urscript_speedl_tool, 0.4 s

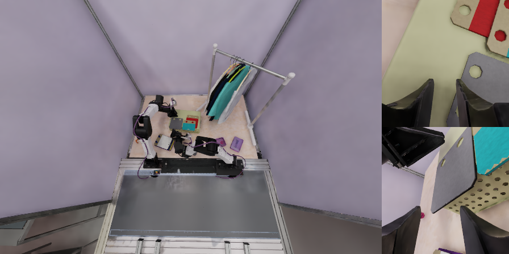R -156 860 424, -2 0 100, 50 86 1, 50. L -157 846 589, 85 51 14, 22 -9 -97, 29. Camera 962, -3 88 47, 100 3 0

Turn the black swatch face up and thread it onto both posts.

speedl(in_tool([0.000, 0.000, 0.000, 0.00, 0.00, 0.00]), a=5) # right
rq_move(117) # right
speedl(in_tool([0.001, -0.001, 0.000, -0.01, 0.01, 0.00]), a=5) # left
rq_move(174) # left
